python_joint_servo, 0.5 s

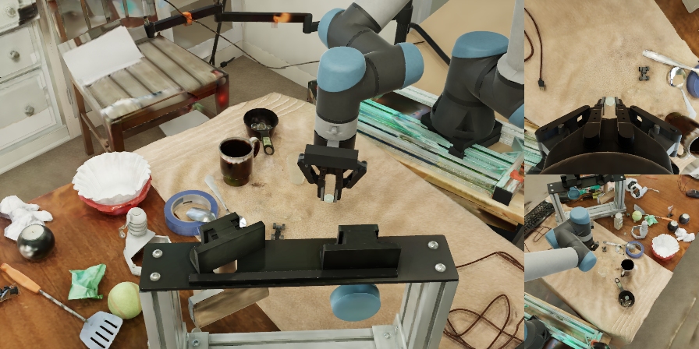R joints -186 -80 120 -129 -90 -51, 483 80 84, -1 0 -100, 71 -71 -1, 18. Camera 1086 731 910, -42 -62 -67, -83 56 0
arm.servo_j([-3.254, -1.400, 2.096, -2.260, -1.572, -0.899])
arm.gripper.move(0.018)

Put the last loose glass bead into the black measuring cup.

arm.servo_j([-3.258, -1.407, 2.094, -2.255, -1.572, -0.902])
arm.gripper.move(0.000)
